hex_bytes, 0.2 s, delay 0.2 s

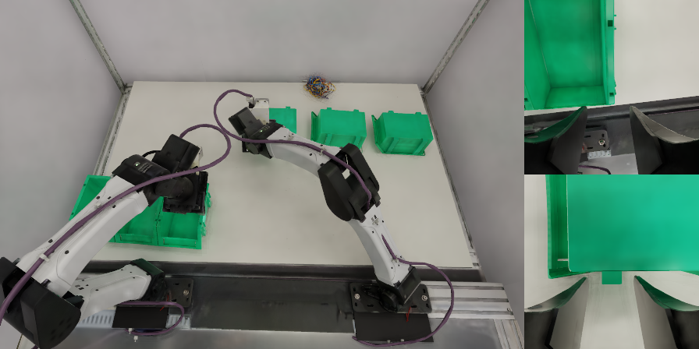R -11 808 574, 4 69 72, 100 -4 -3, 51. L -178 711 304, 13 94 31, 99 -10 -9, 46. Camera 851, -1 87 49, 100 1 0

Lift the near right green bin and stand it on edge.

92E7F76A78038057F667680080080080080080078F
